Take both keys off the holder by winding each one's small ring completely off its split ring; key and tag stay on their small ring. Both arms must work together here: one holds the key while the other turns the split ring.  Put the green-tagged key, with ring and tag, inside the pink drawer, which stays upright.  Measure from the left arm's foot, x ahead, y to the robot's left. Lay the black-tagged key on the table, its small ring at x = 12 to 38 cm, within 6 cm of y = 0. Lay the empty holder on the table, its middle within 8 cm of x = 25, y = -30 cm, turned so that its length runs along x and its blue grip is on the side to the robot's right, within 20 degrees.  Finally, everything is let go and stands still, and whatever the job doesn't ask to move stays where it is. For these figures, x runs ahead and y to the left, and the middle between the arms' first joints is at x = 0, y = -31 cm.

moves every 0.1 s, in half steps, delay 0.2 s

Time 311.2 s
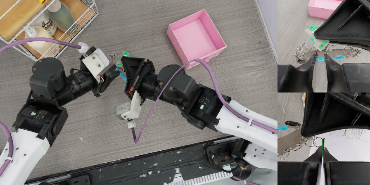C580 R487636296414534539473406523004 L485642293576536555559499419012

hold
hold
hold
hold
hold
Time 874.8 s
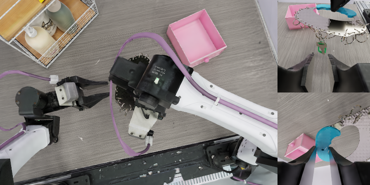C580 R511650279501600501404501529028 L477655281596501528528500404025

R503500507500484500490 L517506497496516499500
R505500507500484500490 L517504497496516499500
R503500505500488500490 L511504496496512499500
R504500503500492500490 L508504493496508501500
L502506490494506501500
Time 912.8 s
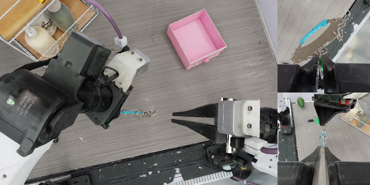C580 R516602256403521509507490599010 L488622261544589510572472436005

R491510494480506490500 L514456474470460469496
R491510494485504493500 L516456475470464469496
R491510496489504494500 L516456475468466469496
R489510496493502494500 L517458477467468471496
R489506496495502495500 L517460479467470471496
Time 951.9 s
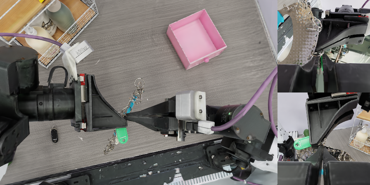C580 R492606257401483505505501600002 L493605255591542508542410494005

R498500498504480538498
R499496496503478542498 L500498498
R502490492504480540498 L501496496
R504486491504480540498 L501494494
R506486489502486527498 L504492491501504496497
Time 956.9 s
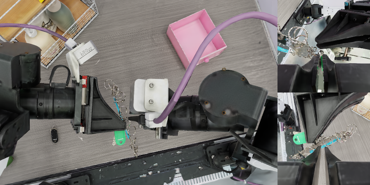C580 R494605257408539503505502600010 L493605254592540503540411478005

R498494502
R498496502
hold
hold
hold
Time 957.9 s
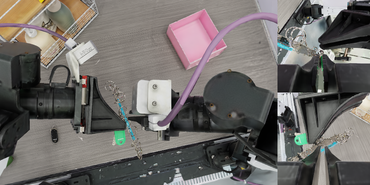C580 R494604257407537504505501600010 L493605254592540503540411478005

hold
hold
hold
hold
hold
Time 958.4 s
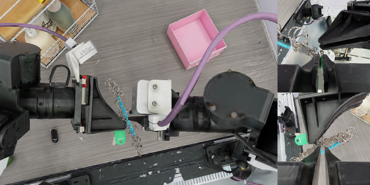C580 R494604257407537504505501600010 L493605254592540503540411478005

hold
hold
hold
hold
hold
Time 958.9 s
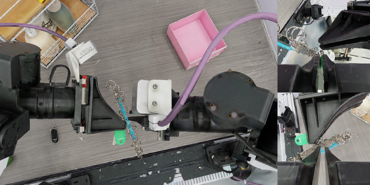C580 R494604257407537504505501600010 L493605254592540503540411478005

hold
hold
hold
hold
hold
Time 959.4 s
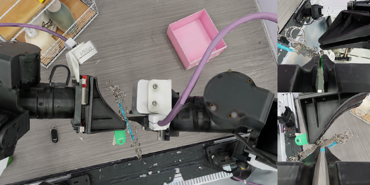C580 R494604257407537504505501600010 L493605254592540503540411478005

hold
hold
hold
hold
hold
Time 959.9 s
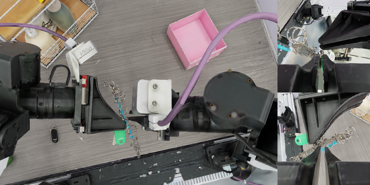C580 R494604257407537504505501600010 L493605254592540503540411478005

hold
hold
hold
hold
hold
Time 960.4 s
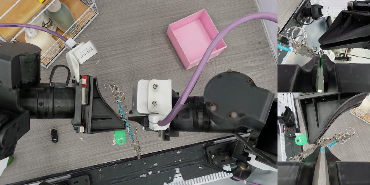C580 R494604257407537504505501600010 L493605254592540503540411478005

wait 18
L500498500492498500497
L502498498484496499496
L502496498472492498496
L502494500460488498496
L502494500449486498496
L504496501444486496496
L504496503439486497496
L504494501438486495496
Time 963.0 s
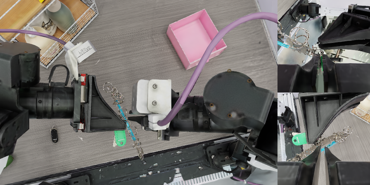C580 R494604257407537504505501600010 L493604254592540502540408494005

L504492501437486497496
L504490501438486495497
L504490501440486495497
L504490503444488496496
L504494503456492497497
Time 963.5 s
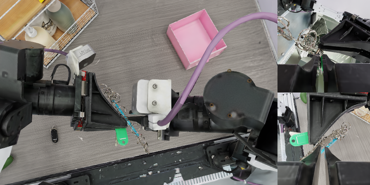C580 R494604257407537504505501600010 L493604254592539498538410523005

L504498503468496497497
L502500502480498498496
L502498500486498497496
L502498500488500498497
L502500500490500498497
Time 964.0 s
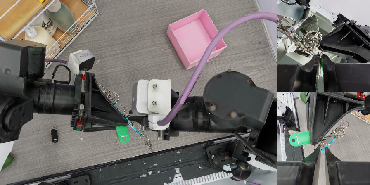C580 R494604257407537504505501600010 L493603255593537496535417543005

L502498500494500499497
hold
hold
hold
hold
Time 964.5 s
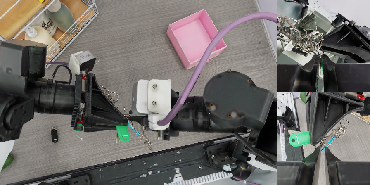C580 R494604257407537504505501600010 L494603255593536495534418546005

hold
hold
hold
hold
hold
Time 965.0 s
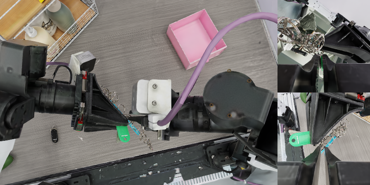C580 R494604257407537504505501600010 L494603255593536494534419547005

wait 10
R499500496498500498500 L498500500509504498497
R499500494 L498500500518508494497
R499500494499500494500 L498502498529512490497
R500500492499500494500 L498502498537516487497
R496500491499500494500 L498502498544520485497
R494504491499500494500 L498504498548522484497
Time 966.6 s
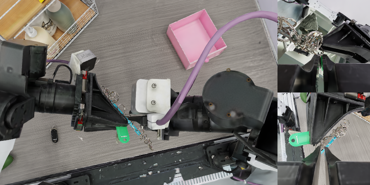C580 R494604257408538504505502600010 L494603254593535494534416541005

R493506492499500494500 L498504500538518485497
R493508494499500494500 L500504500527512489497
R491508494 L500500500516508491497
R491506492 L500498500510506492496
R491506492 L500498498508506493497
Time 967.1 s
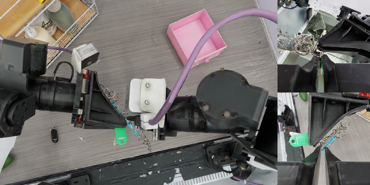C580 R494604257409541505506501600010 L493604254594532493533408521005

R491506492 L502498498506506493497
R491506492 L503498496504504493497
R491504492 L500496498501504494497
R491506492
R495502495
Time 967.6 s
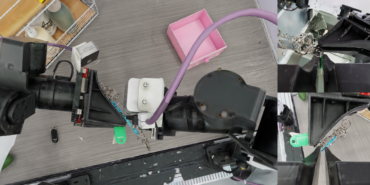C580 R493604257409542506507501600010 L493604255595531493532407518005

R499496496 L500506500
R500494498 L500508500
R500494498 L500508500
R502494500 L500508500
R502494500 L500508500
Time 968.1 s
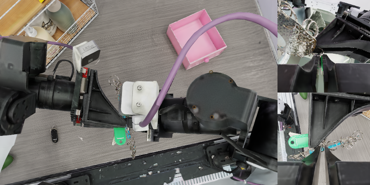C580 R492605256410543504506502600010 L493602254596528491529405515005

R502496500 L500508502
R502496500 L500506502
R502496500 L500506502
R502496500 L500504502
R502496500 L500504502
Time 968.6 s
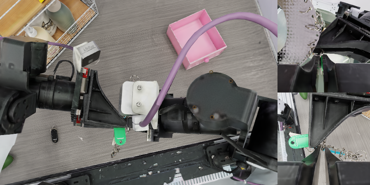C580 R492605256410543504506502600010 L493603254596528491529406516005

R502496500
R502496500
R502496500
hold
hold
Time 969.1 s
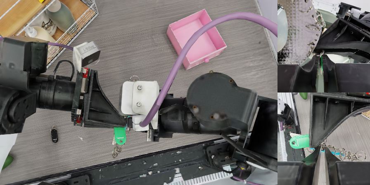C580 R492605256410543504506502600010 L493603255595529491530406517004

hold
hold
hold
hold
hold
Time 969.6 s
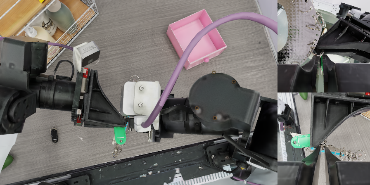C580 R492605256410542505506501600010 L493603255595529491530406517004

hold
hold
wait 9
R500502500500500500490
R500502500500500500490
R500502500500500500495
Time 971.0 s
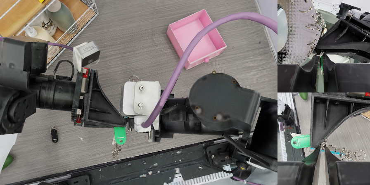C580 R492605256409542505506501600010 L493603255595529491530406517004

R500502502
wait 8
R498502498502496509498 L500500500502500498497
R500502500505496517498 L500500500504500499497
R500502498506492528498 L500500498507500497497
R500496498509492535498 L500496498509500498497
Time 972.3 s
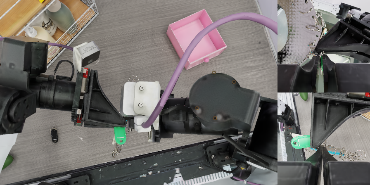C580 R492605256409542504505501600003 L493603255595529491530406517004

R498494498508490540498 L498494498511502496497
R496492497509490545498 L499490496513502497497
R496492497508488549498 L499488494515502497497
R495492497508488549498 L499488494515502495497
R495492497506488548498 L499490494517502495497
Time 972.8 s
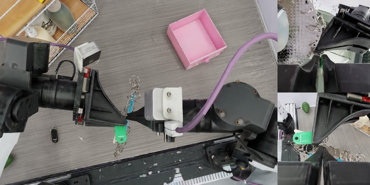C580 R493606257402520502501497600003 L493605255595529492530406517004

R495492495504488548498 L498488491520504494497
R497490495504488548498 L498486491520504494497
R497488493505488546498 L500486492520504494497
R499488494503488542498 L500486492520504494497
R498488491502488539498 L498486491518504494497
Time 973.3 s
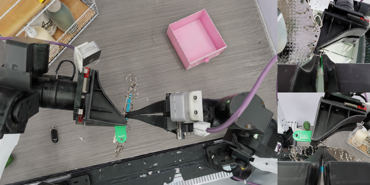C580 R493607257400493497498492600003 L493606255595529492530405514004

R497488493500492529498 L500486492516504493497
R499490496498496518498 L500488492513504495497
R499490496498498510498 L499488494511502496497
R498496500 L499494496507502497497
R497504504
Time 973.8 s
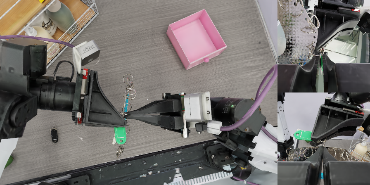C580 R493606257404473492495488599003 L493604255596527493528404508004

R497510504
R495512505495502497498 L500504502
R497510505 L500504502
R497508505 L500504502
R497508505 L500504502
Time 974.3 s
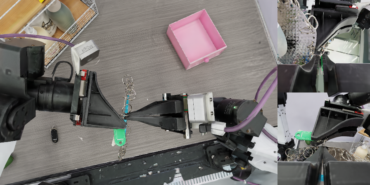C580 R493604256405470491494488599003 L493603254596526493526404503004

R497508505 L500504502
R497508505 L500504502
R497508505 L500504502
R497508505 L500504502
R497508504
R497506504
R499504504
R500504502
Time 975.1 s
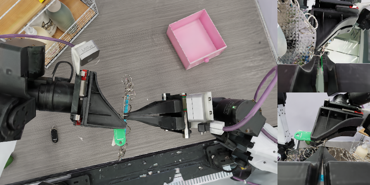C580 R493605256405470491494489599003 L493603254596526493527404504004

hold
hold
hold
hold
R500500500500500500514
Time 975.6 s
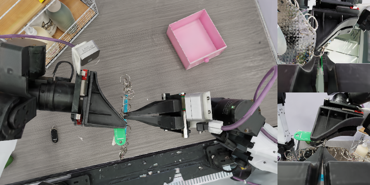C580 R493605257405471492495490599003 L493604254596527493527404505004

R500500500500500500507
R500500500500500500505
R501498496
R501498494
R501498494
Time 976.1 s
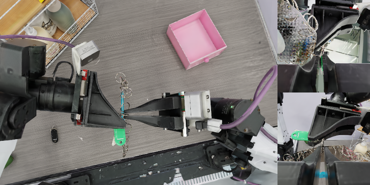C580 R492606258404472494496491600008 L493604254596527493527404505004

R501498494
R501498494502498492500
R501496494501498484500
R501496496502500472500
R499494496501502465500
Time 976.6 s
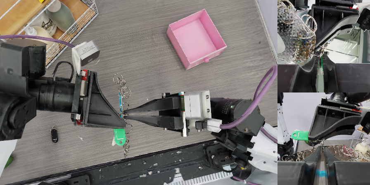C580 R492606257404473494496491600008 L493604254596527493527404505004

R501494494500502459500
R502496492501504457500
R501498494500506453500
R503502495498508451500
R504508499497508446500
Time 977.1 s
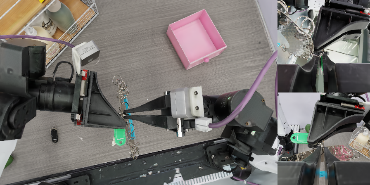C580 R492604257400493495495493600008 L493604254596527493527404505004

R504514501497510444500
R504514501497510444500
R504512499497510446500
R507508497497508446500
R507504497499508449500
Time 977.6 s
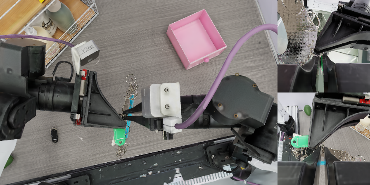C580 R491604257402520499498497600008 L493604254596526493527404505004

R507500497498508453500
R507498497499508455500
R507496497498508459500
R505496497500506461500
R503494496499506467500
